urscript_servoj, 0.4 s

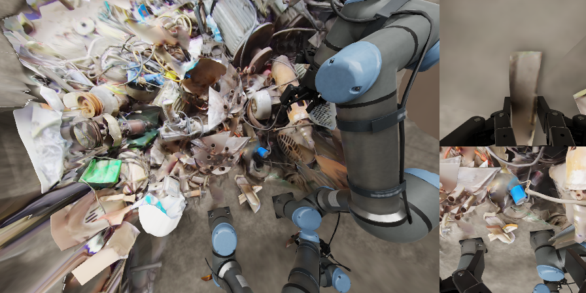R joints -70 -110 -49 -136 102 24, 490 -115 437, -45 6 -89, -14 -99 0, 88. L joints -190 -105 -124 -41 90 -36, -213 -225 17, 1 1 -100, -91 -42 -1, 32. Camera 385 222 913, 7 -10 -99, -18 -98 9
servoj([-1.2259, -1.9215, -0.8479, -2.3660, 1.7854, 0.4276]) # right
rq_move(0) # right
servoj([-3.3177, -1.8374, -2.1628, -0.7166, 1.5769, -0.6242]) # left
rq_move(163) # left

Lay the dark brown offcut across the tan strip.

servoj([-3.3178, -1.7968, -2.1423, -0.7773, 1.5771, -0.6242]) # left
rq_move(255) # left
